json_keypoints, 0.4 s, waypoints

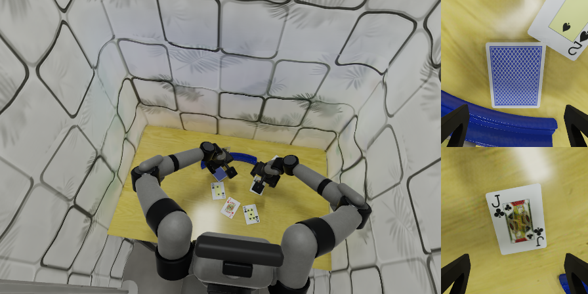R 408 -128 80, -1 7 -100, 43 90 6, 77. L 454 83 70, 0 0 -100, -69 72 0, 78. Camera -83 43 1210, 49 3 -87, 11 -99 3
{"right": {"points": [409.2, -136.7, 199.8, 387.5, -172.3, 77.2, 429.2, -84.6, 83.0]}, "left": {"points": [453.8, 82.8, 190.3, 419.4, 118.0, 70.3, 487.8, 47.3, 70.3]}}

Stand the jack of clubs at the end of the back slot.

{"right": {"points": [404.4, -120.7, 205.3, 391.3, -167.8, 85.1, 418.1, -73.0, 85.5]}, "left": {"points": [453.9, 82.7, 190.0, 419.6, 117.8, 70.0, 487.9, 47.3, 70.0]}}
